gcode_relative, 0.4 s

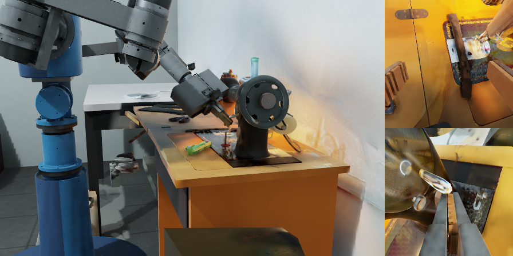R 459 -333 91, 53 -58 -62, -85 -42 -33, 0. L 454 13 141, 58 -26 -77, -20 -96 17, 67. Camera 149 -1224 269, 23 95 -21, 97 -24 0

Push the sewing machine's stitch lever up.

T1 G91 G1 X-1.9 Y2.1 Z30.4
T2 G91 G1 X0.0 Y0.0 Z0.0 A0.0 B0.0 C0.0 S67.9
